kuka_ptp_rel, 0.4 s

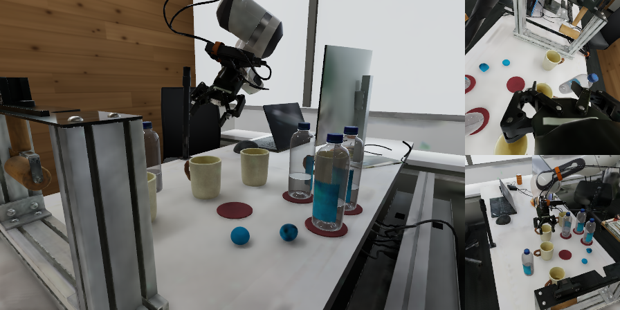R joints -15 37 -11 -84 48 97 30, 658 -102 215, 4 71 -70, 95 20 25, 88. Camera 169 416 303, 59 -77 -25, -79 -61 0

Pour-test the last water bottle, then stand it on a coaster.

PTP_REL {A1 -3.36, A2 9.17, A3 4.28, A4 4.92, A5 15.08, A6 8.36, A7 16.42}
GRIP(88.4)
